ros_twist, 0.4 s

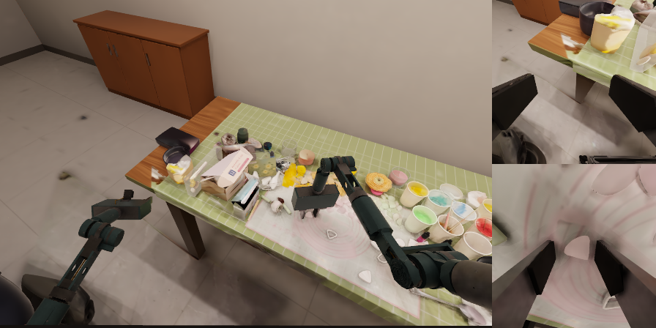R 598 -247 12, -1 -1 -100, 11 -99 1, 44. L 608 404 93, 76 0 -65, 0 -100 -1, 80. Base. Camera 105 0 824, 69 0 -73, 0 -100 0

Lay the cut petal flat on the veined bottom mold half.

right_twist: {linear: {x: 0.005, y: 0.001, z: 0.001}, angular: {x: 0.01, y: 0.00, z: 0.01}}
right_gripper: {position: 0.043}
left_twist: {linear: {x: 0.000, y: 0.000, z: 0.000}, angular: {x: 0.00, y: 0.00, z: 0.00}}
left_gripper: {position: 0.079}
cmd_vel: {linear: {x: 0.000, y: 0.000}, angular: {z: 0.000}}
